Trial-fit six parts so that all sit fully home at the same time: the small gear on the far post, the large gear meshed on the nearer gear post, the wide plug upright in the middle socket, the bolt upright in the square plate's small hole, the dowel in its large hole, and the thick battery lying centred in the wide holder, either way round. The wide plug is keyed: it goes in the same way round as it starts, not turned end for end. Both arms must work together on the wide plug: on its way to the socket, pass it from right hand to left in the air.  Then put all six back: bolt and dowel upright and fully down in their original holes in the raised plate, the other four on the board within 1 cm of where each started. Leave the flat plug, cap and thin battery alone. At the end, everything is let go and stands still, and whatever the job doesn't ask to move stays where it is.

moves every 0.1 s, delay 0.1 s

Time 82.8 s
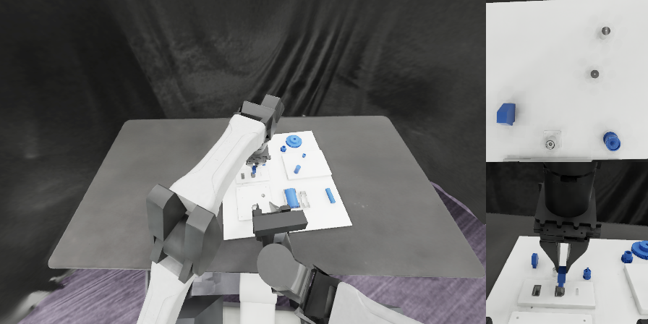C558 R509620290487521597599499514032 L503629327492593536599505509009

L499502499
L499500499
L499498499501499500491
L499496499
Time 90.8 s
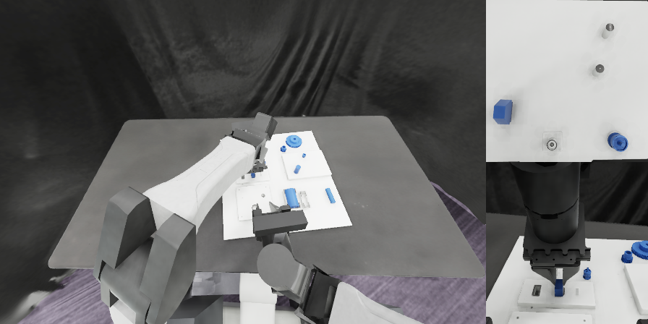C558 R509620290487521597599499514032 L502634326498586550599496510009

L500491499500500500518
L500491499500500500516
L500491500
L500491499
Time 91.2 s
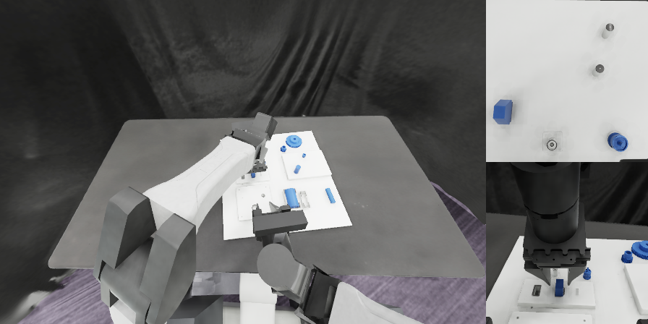C558 R509620290487521597599499514032 L502634326498586550599496510025

L500491499
L500491500
L500491500
R503500502498499499500 L501482502503500499500
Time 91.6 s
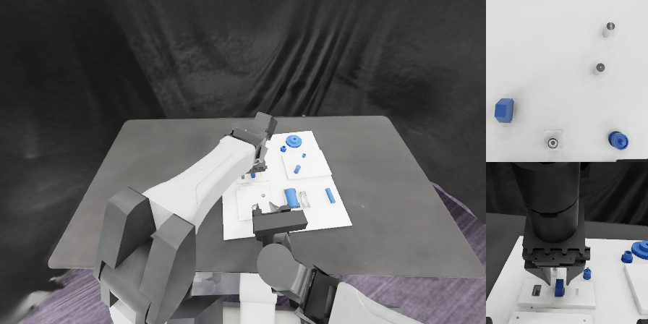C558 R509620290487521597599499514032 L502633326498587550599496510025

R506500504496499499500 L502475501505500498500
R512501508492498498500 L502462502508500496500
R518500511488498497500 L503447505512500494500
R514498509490498498500 L502447505512500494500
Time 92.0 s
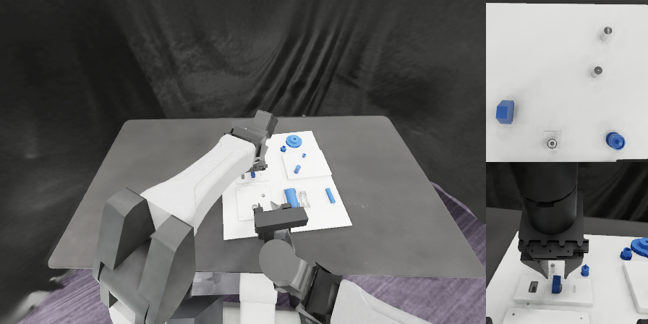C558 R513622292487526596599498514032 L502630326499586552599495510025

R515497512486496498500 L498455501512503495510
R519501514481494496500 L494470497510506496510
R528502518476493495500 L489483492509510497505
R532502518474493495500 L487487491509514496500
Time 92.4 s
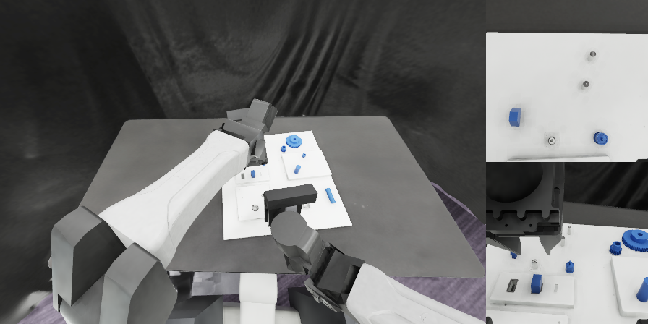C558 R520620300488538592599498514032 L500621324502582558600493506036

R531506513472490494500 L484484492512518495500
R530509509470488493500 L484477494515521493500
R531512507468488492500 L484472493517524492500
R531517506467488491500 L486471493519527491500
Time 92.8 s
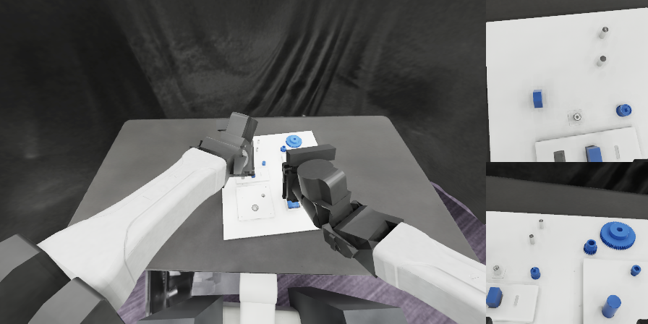C558 R531617310487556581599500516032 L491622318512580559599492491034

R530521501467488491500 L486472491519529491500
R530522497467488492500 L485475489519530492500
R525518493472489494500 L486476487519531492500
R520514491476490495500 L486477485519532493500
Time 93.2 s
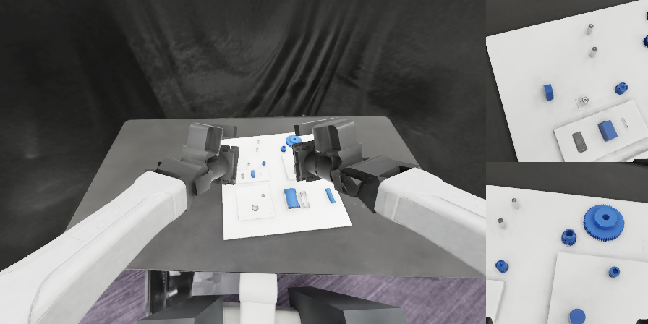C558 R541620317487575564598499522032 L483618313530572563594488469034

R511510486482492496500 L487477484519532493500
R505508485487494497500 L487478482519532493500
R502506486491496498500 L487479480519532493500
R502504489493497499500 L486480478519533494500
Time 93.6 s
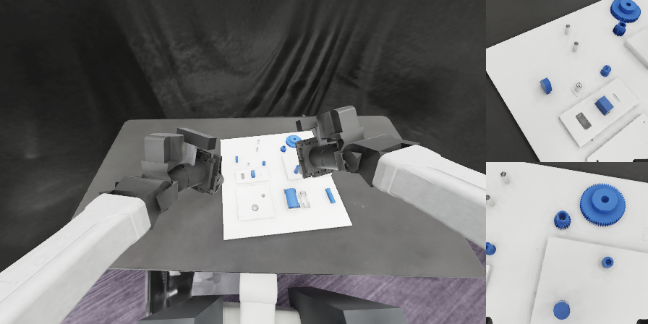C558 R543622315486582555596499527032 L474615308549563561583487446034

R502503492495497499500 L487481477519532494500
R501502494496497499500 L489483476517531495500
R502501496497498500500 L495489474513526496500
R502500498 L499492474510523496500
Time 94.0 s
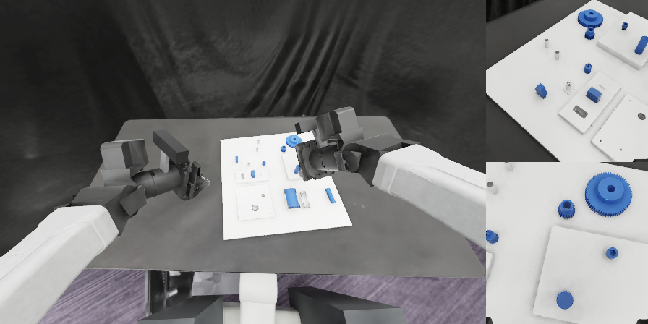C558 R543622313485584552596499529032 L467611305565552556568494427034

L500492476508520496500
L499492478507517496500
L499491482507515496500
L500489486507513497500
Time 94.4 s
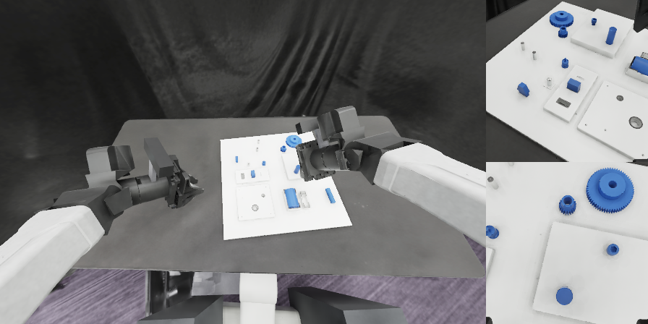C558 R544622313485585551596500529032 L465611300573549548556495418034

L500488489507511497500
L499490491506510497500
L497492491506510497500
L498494492505508497500
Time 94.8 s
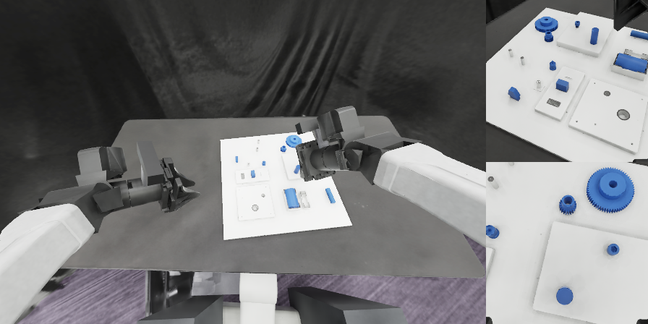C558 R544622313484585551596500529032 L463609298577546544549499413034

L501496493503507497500
L503497495502505497500
L504496497502504497500
L503495498502502497500
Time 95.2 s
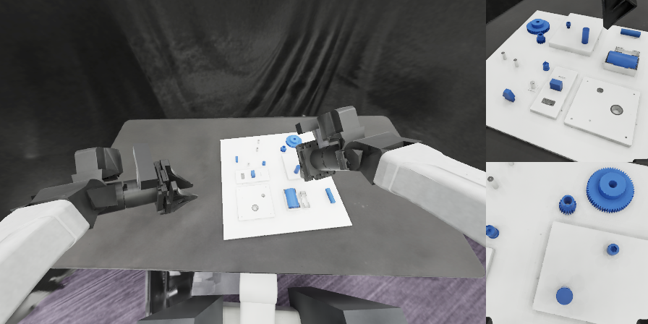C558 R544622313485585551596500529032 L463609296579545541546500411034

L503495499502502497500
L502496500502501498500
L501497500
L500498500
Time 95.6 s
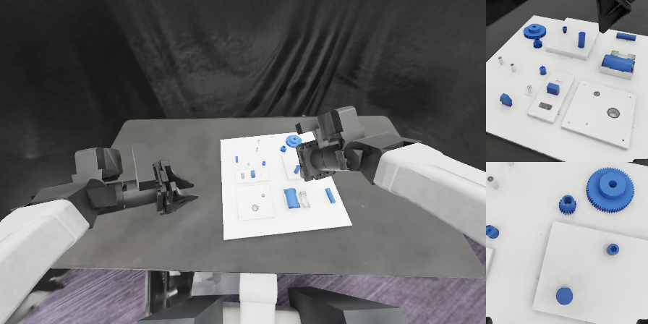C558 R544622313485585551596500529032 L463608296581543540545500410034

hold
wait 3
R497502509503501500500
R494503517506501501500
R491506529510501502500
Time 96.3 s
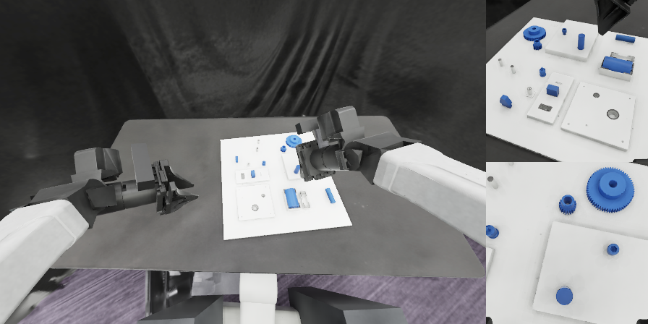C558 R543623314484585551596500529032 L463608296581543540545500410034

R488505536513500503500
R489502534513500503500
R490503528510500503500
R492505522508501502500
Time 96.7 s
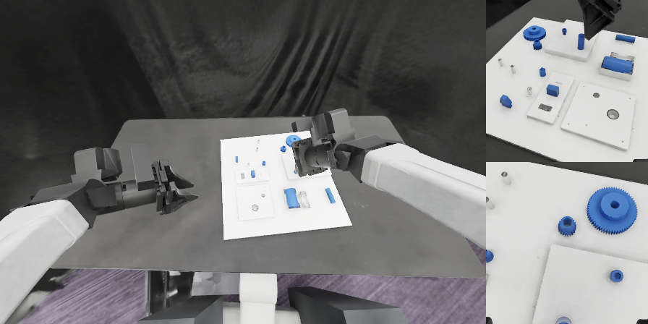C558 R541626321483580557596500529032 L463608296581543540545500410034

R493504516506501501500
R495506510503500501500
R496507506501500500500
R497508504
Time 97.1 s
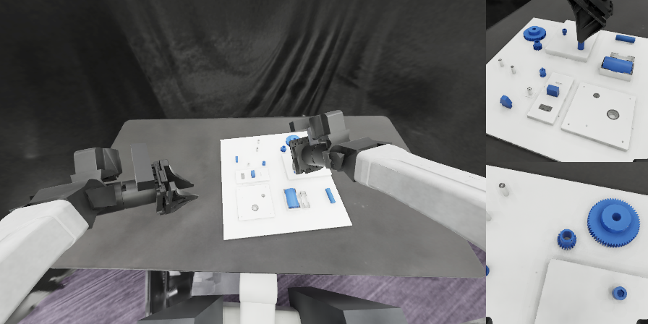C558 R540629324482579558596500529032 L463608296581543540545500410034

R497507503
R497506503500500500500
R497507502
R497509501499500499500
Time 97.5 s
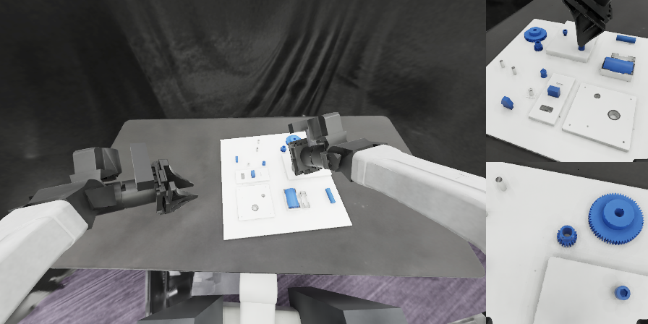C558 R541631324483580557596500529032 L463608296581542541545501410034

R497509501
R497506501
R497503502
R497501502
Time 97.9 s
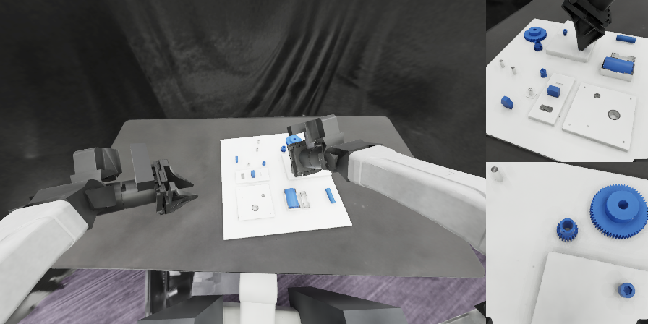C558 R541633323483581555596500529032 L463608296581542541545501410034

R498501502
R498501503
R498501502
R498501502
R500502501
R500503500
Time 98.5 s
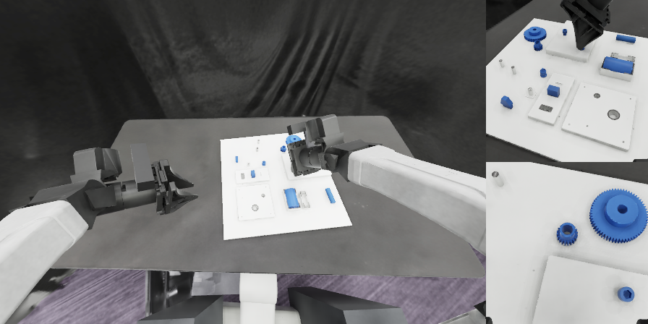C558 R540633324483580557596500529032 L463608296581542541545501410034

R500503499
R500503498
R501503497
R501502497
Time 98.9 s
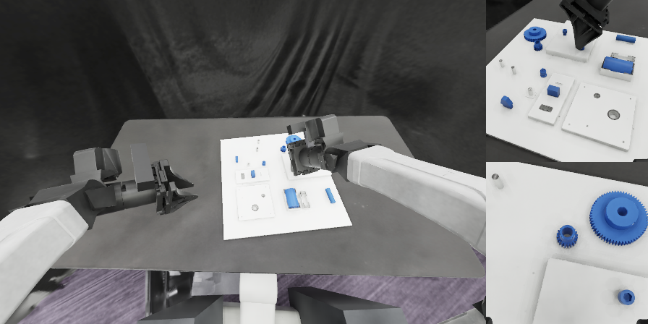C558 R540633325483580557596500529032 L463608296581542541545501410034

R501502498
R501502497
R501502498
R501502498
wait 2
R500500499499500500468
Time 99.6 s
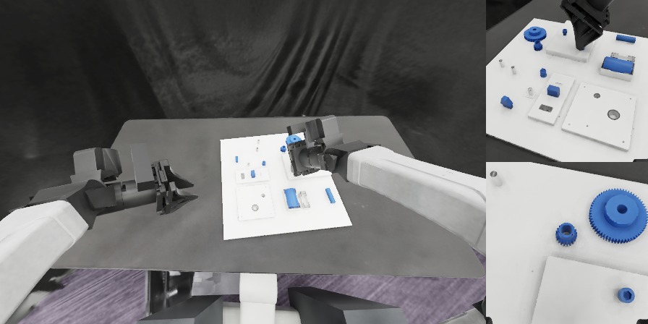C558 R541633324483581557596499529032 L463608296581542541545501410034

R499500499499500500468
R499500499499500500483
R500500499499500500488
R500500499499500500488
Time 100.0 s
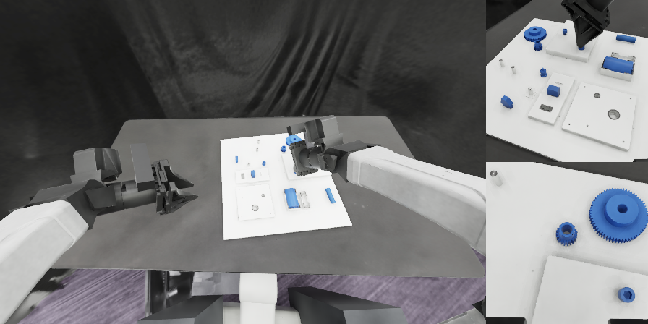C558 R540633324483581557596500529013 L463608296581543541545501411034

R500500499499500500488
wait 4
R500490500501500501490
R500480500504500501490
R499464500507500502490
R499449501511500503490
R490450493509497502490
R480458485506494501490
R470472477502490500490
R466483471499489499490
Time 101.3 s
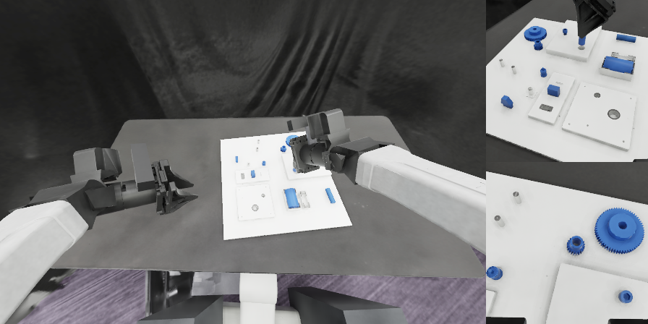C558 R535625321479578559594499534013 L463608296581543541545501411034

R468485470498489498490
R469483470498489498490
R469481470499489498490
R469479471499489498490
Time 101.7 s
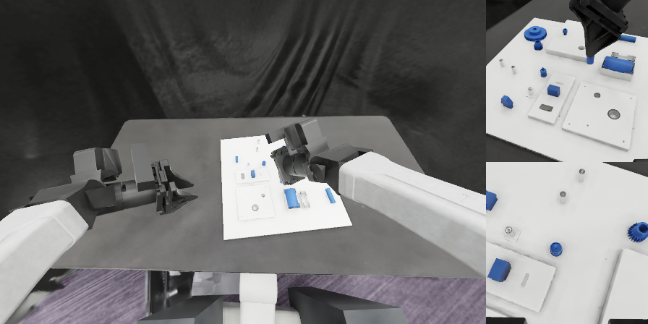C558 R523627311475583550589499546013 L463608296581543541545501411034

R479476483502492500490
R479475485502493501490
R477477483501492500490
R471477479500490500490
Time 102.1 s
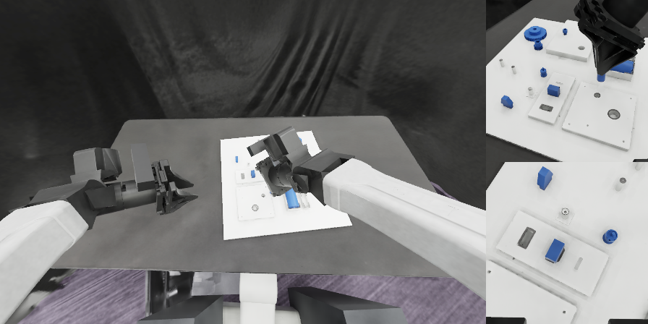C558 R516627304473586544584499554013 L463608296581543541545501411034

R475479483501492501490
R478485484501493501490
R484491486499495500490
R484493487499495500490
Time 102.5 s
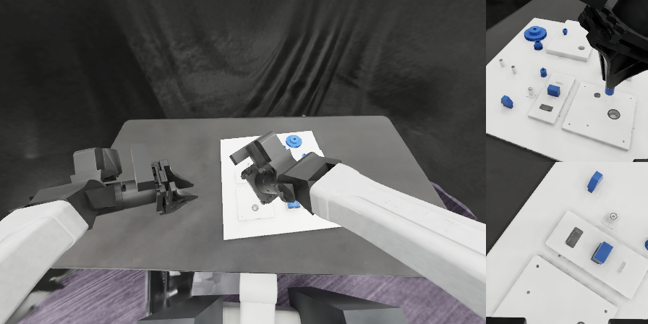C558 R508624297470587539578499562013 L463608296581543541545501411034

R483493489500495500490
R485496492500496500490
R492500495499498500490
R497502499
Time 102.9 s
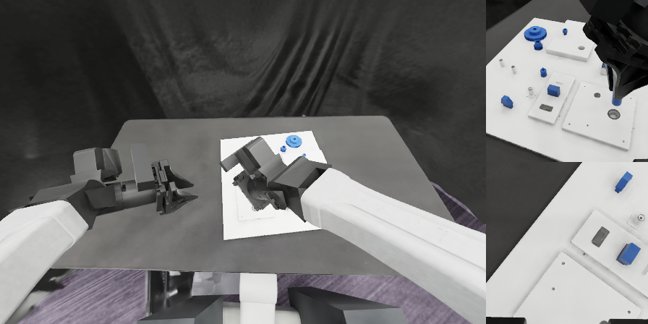C558 R503624293468587537575499566013 L463608296581543541545501411034

R499503501499500500490
R499504501
R499506501499500499490
R499506501
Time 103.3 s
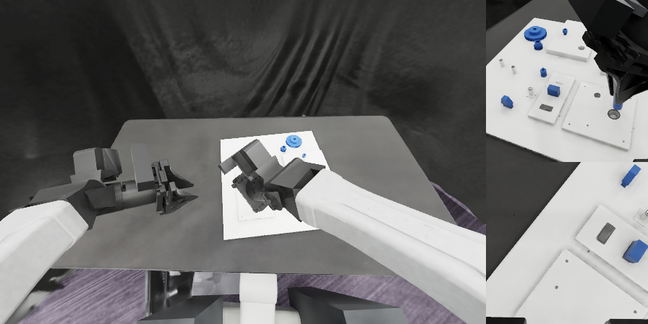C558 R503626293470589535575499566013 L463608296581543541545501411034

R498503501
R498500502
R498498502
R498497502
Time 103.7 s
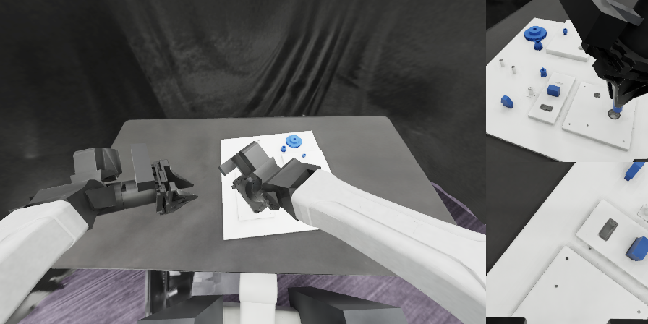C558 R503628293470589534575499566013 L463608296581543541545501411034

R498497502
R498497502
R498497502
R498498502
R498497502
R498498502
R498498502
R498497502
R498498502
R499498502
R499498502
R499498502
R499498501
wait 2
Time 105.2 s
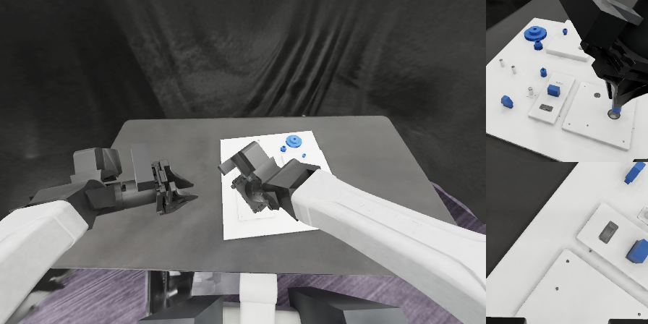C558 R503628293470589535575499566013 L463608296581543541545501411034

hold
R501501500499500500490
R501504500498500499490
R501507499
R501509499497500498490
R502512499497500498490
R502514498496500497490
R502516498496500497490
R502518498495500497490
R502516498496500497490
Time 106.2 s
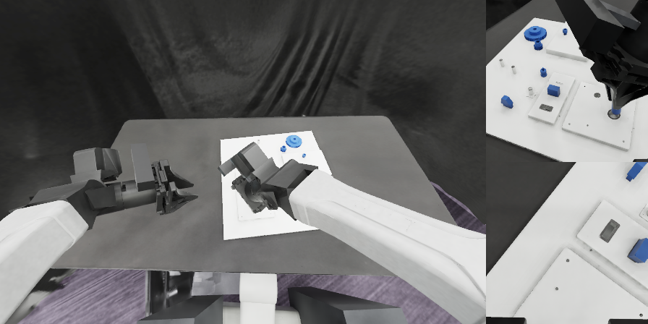C558 R503630293471590534575499566013 L463608296581543541545501411034

R502515498496500497490
R501513499497500498490
R500512500497500498490
R499512501
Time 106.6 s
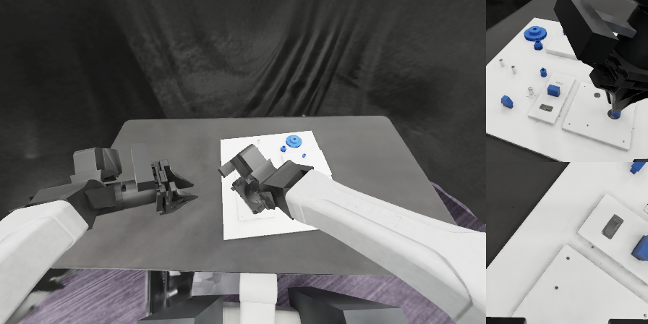C558 R503631293472590533575499566013 L463608296581543541545501411034

R498512502498500499490
R498512503
R497512503
R498512502
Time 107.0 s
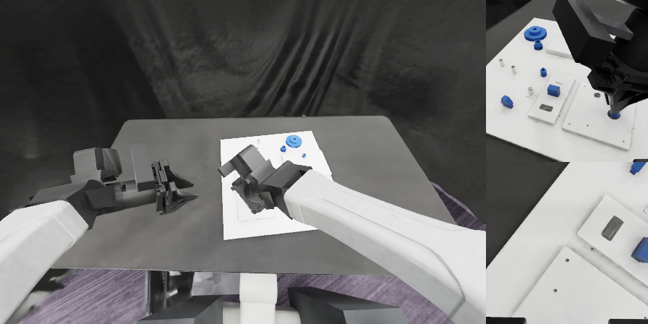C558 R503632294472590533575499566013 L463608296581543541545501411034

R499510500
R499508500
R499508500
R499508500
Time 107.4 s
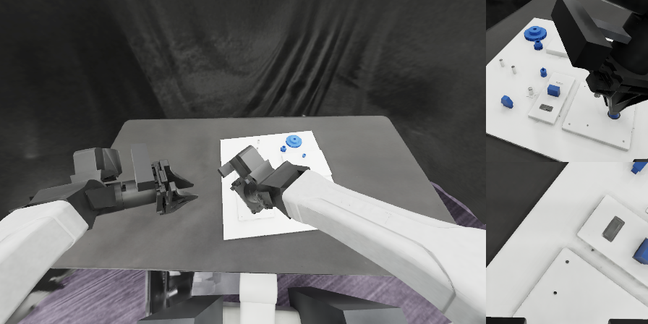C558 R502633294472590533575499566013 L463608296581543541545501411034

R499508500
R499508500
R499507501
R501508498501500502490
R503508496503500503490
R505508494505500505490
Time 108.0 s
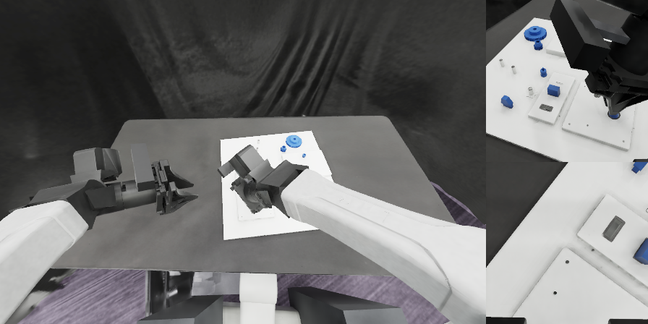C558 R502633294472590533575499566013 L463608296581543541545501411034

R507509492505499506490
R508509490505499506490
R510509488505499505490
R510507489502500502490
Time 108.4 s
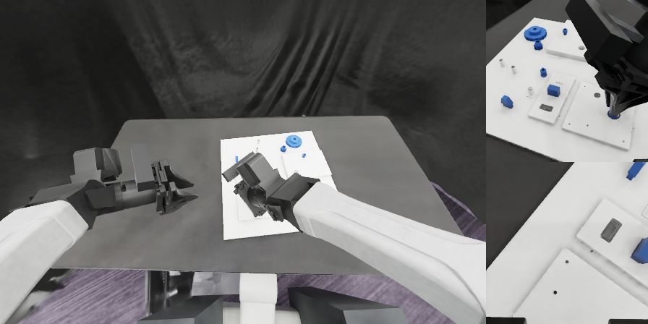C558 R503634293465584541575499566013 L463608296581543541545501411034

R511507488501500502490
R513508485501499502490
R512508485
R513509486
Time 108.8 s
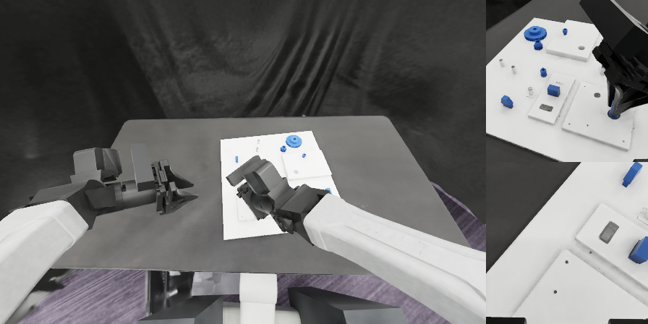C558 R503634293461579546575499566013 L463608296581543541545501411034

R513510486496499497490
R513511485495499496490
R513512485495500496490
R513512485495499496490
R513512485495499496490
R513512485495499496490
R513512485495499496490
R513512485495499496490
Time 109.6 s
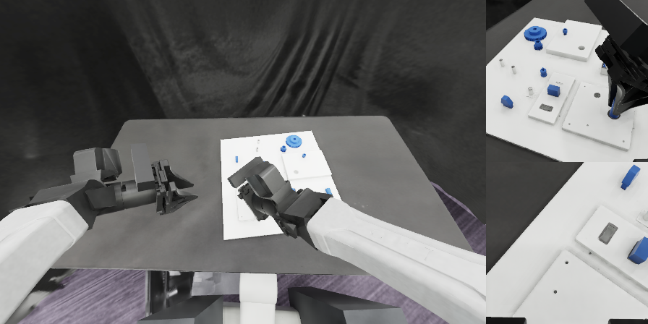C558 R503634293460579547575499566013 L463608296581543541545501411034

R513512485495499495490
R513512486494499495490
R512511486493500495490
R512511486493500494490
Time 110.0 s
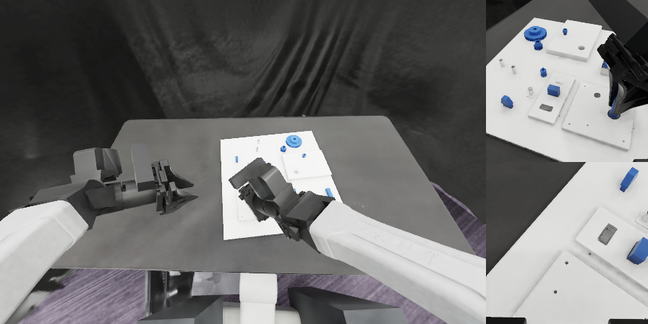C558 R503634293459578548575499566013 L463608296581543541545501411034

R512511486493500494490
R506502493496500497490
R499492500500500500490
R499492500500500500516
R500492500500500500516
R500493499500500500515
R495488505503500502500
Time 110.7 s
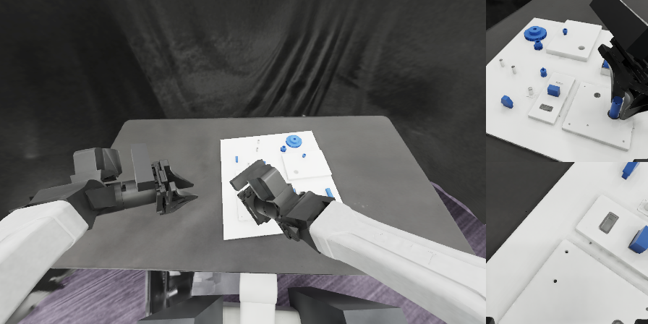C558 R506636290463582544575499566028 L463608296581543541545501411034

R489482512506500505500
R489482512506500505500
R489482512506500505500
R488475513508500507500
R488467513509500508500
R488457514512500510500
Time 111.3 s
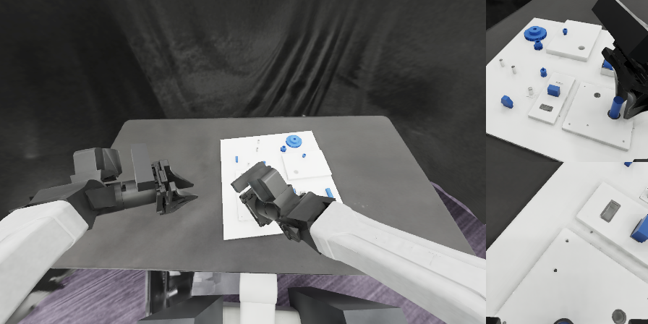C558 R506634290462581545575499566027 L463608296581543541545501411034

R488451514513500512500
R488447514514500513500
R488446513515500513500
R500462520510503509500
